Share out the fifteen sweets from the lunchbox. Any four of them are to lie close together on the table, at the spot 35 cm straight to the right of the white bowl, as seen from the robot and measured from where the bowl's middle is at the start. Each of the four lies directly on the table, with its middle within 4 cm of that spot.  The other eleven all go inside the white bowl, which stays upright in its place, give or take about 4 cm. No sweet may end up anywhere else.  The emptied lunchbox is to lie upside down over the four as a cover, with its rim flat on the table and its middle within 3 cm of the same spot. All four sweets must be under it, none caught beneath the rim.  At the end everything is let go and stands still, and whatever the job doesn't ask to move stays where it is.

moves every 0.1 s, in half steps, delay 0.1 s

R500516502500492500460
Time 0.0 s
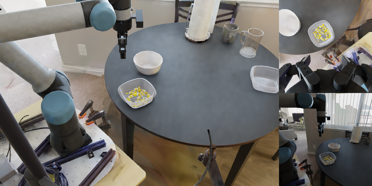C545 R479653457499600500504500400085

R503532504500486500460
R505578509502466502460
R508622513504448501490
R509666517505428503460
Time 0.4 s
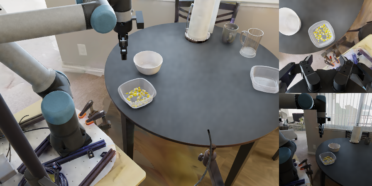C545 R480656457500600501510501401066

R509696521507414503473
R510716523507406505486
R510728523507400505486
R508724523505402505494
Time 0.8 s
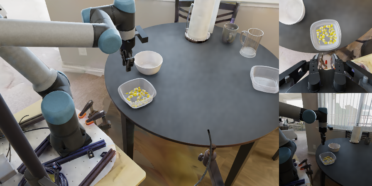C545 R482677460498600503542503409034

R505716521505406505500
R500678516505422503500
R498642512505438503500
R495596507503460504500
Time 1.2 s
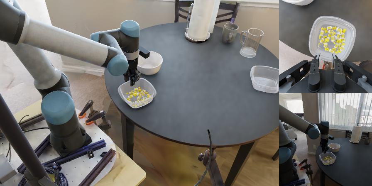C545 R484702462496600504573506432031

R495560505500476502500
R492534501500488502500
R492518501500494502500
R492512499
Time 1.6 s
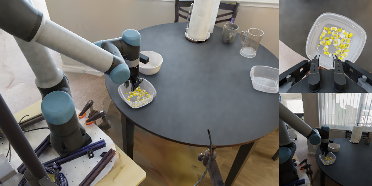C545 R485710463495600504581506442031

R492508499
R494506499
R496504499
hold
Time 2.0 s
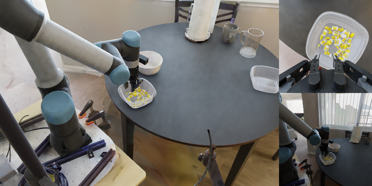C545 R484712463494600504582507443031

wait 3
R505512507
R508524513
R510558515
R508588515
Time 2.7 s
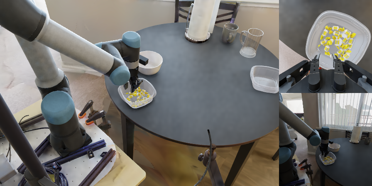C545 R484714464494600504582507443031

R506592511
R503588508
R501562504
R500540502
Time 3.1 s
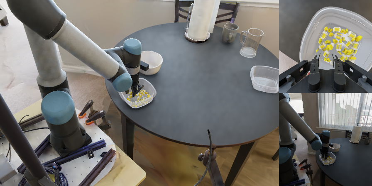C545 R485724465494600504582507443031

R500522502
R500510502
R500506502
hold
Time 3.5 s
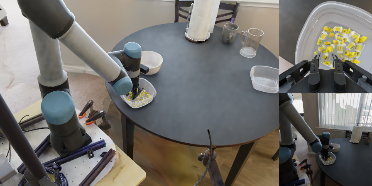C545 R485727465494600504582507443031

R500502500500502500469
R500500500500502500469
R500500500500502500469
hold
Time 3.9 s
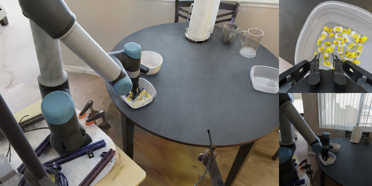C545 R485727465494600504581507442019

R500500500500500500481
R500500500500500500483
R500500500500500500483
R500500500500500500483
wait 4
R500490500
R500480500
R500452500497500496490
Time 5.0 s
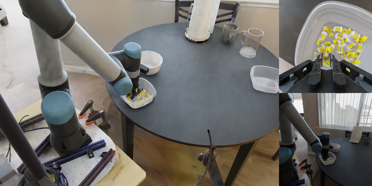C545 R485727465494600504581507442017

R502428502497500494490
R504404501495500491490
R504388501492500489490
R504398501494500489490
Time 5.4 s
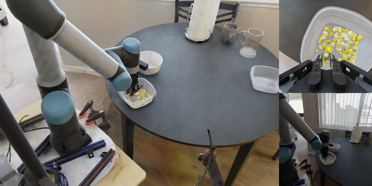C545 R484720465495600503581505442017

R504414501495500491490
R504440501497500492490
R504460501
R504476501
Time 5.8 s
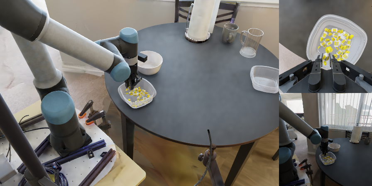C545 R484710465499600500581501442017

R504484501
R504490501
R504492501
R504494501
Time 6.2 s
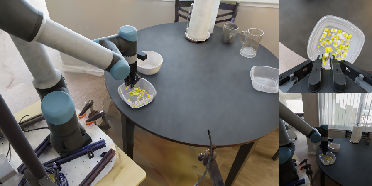C545 R484708465500600500581500442017

R504496501
hold
hold
hold
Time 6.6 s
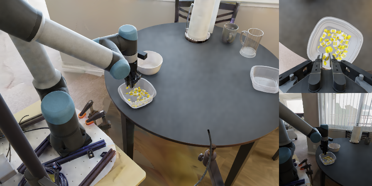C545 R485708466500600500581500442017

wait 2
R512502498
R526502496
R567502490500504500490
R605502486
R647502479500508500490
R676504475500510500488
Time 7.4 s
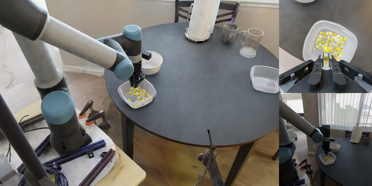C545 R494708465500600500581500441012

R696504472500512502488
R706504470500512502488
R712506469500512502490
R713506467500512500490
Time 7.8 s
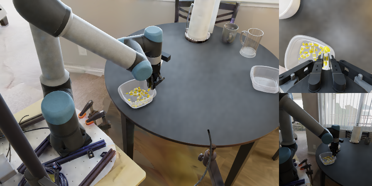C545 R514708462500600500578500437012

R715506467500512500490
R715506467500512500490
R715506467500512502490
R715508467500512502490
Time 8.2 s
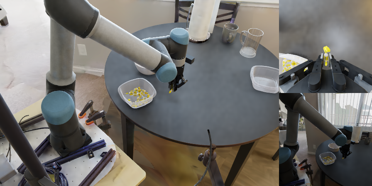C545 R540708459500600500575500434012

R700536469500512502490
R686564471500510502490
R636592479500508500490
R591612484500506500490
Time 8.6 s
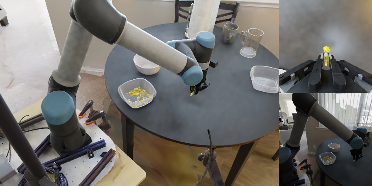C545 R567712455500600500571500430012

R551604490
R525590494
R511564494
R505542495
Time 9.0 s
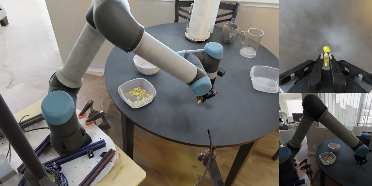C545 R573723454501600500570500429012

R501524496498502502514
R499512496498500502511
R497508496498500502511
R498504498500500502511
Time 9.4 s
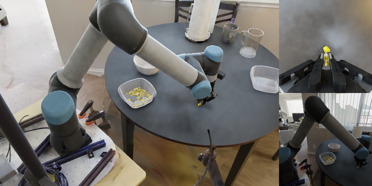C545 R573726454500600500570500429017

R498502498500500502507
hold
hold
hold
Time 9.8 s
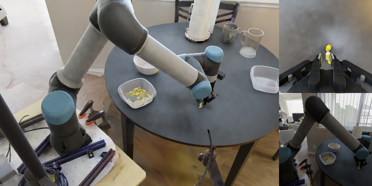C545 R573726454500600500570500429023

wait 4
R496488501500502498500
R488476502
R467440507500508498500
R443408511500512500500
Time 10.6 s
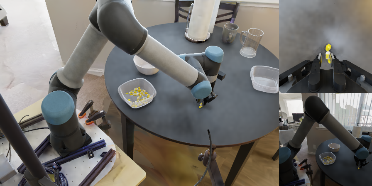C545 R573725454500600500570500428024

R402396519502530500500
R365394527502544500500
R331420534504562501500
R307446538504572501500
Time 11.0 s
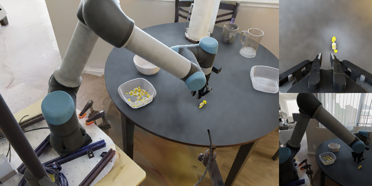C545 R561713456500600501559501420024

R294468540506580501500
R286484541506584501500
R284492541506586499500
R282498542506586499500
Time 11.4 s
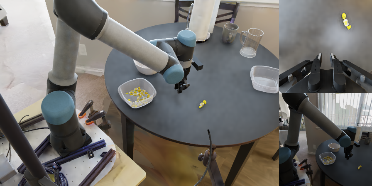C545 R537709461500600503529503404024

R282504542504586499500
R281510540504586501500
R291514538504582501500
R303516534504578501500
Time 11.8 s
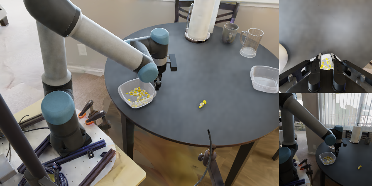C545 R514709465501600505498505400024

R340514529504562499500
R374512521504548499500
R417508513502532500500
R449504508502518500500
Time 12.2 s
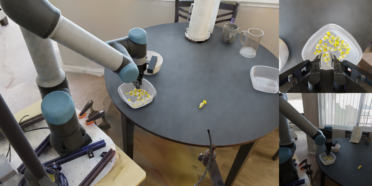C545 R493711469502600506469506405024

R470502505502510500500
R484500502
R490500502
R492500501
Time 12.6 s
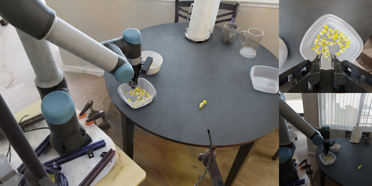C545 R490712470502600506465507407024

R494500501
hold
hold
hold
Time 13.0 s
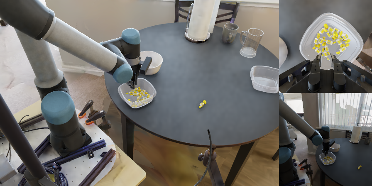C545 R489712470502600507465507407024

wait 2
R508512497500498500500
R515524494500496500500
R517554491
R517582491498494500500
R513586492
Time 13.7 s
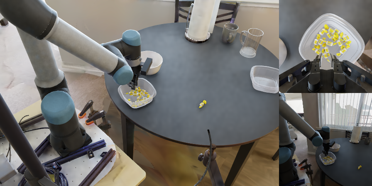C545 R491715469503600507466507406024

R507582495
R503560495
R501540496
R501524496
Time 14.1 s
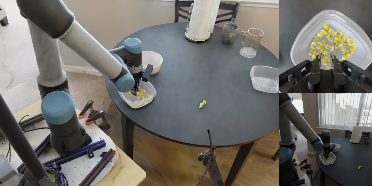C545 R491724469503600506468507406024

R501514496
R499510494
R497506492
R497504490
